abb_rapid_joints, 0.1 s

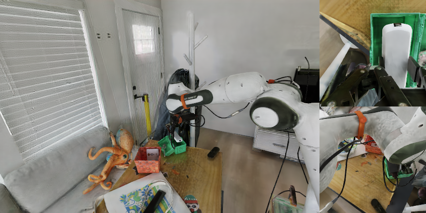R joints -3 24 -16 -88 8 112 21, 651 -194 93, 1 1 -100, 67 74 1, 39. Camera 281 572 635, 49 -79 -37, -86 -51 -6
MoveAbsJ [-3.4,24.4,-16.2,-88.3,7.7,112.2,21.0], vmax, fine, tool0;
g_MoveTo 39.0;

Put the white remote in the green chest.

MoveAbsJ [-3.2,24.5,-16.4,-88.4,7.2,112.3,21.4], vmax, fine, tool0;
g_MoveTo 0.0;
